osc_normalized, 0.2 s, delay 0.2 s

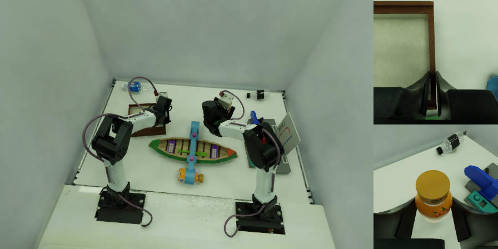R 472 -157 130, 82 -53 -22, -54 -84 1, 60. L 428 173 66, 69 6 -72, 14 -99 6, 11. Camera -195 21 944, 56 2 -83, 7 -100 2

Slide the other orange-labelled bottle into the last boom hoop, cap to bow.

[0.000, 0.000, -0.006, 0.001, 0.005, 0.001, 0.56, -0.002, -0.017, 0.002, -0.007, -0.003, -0.009, 0.09]
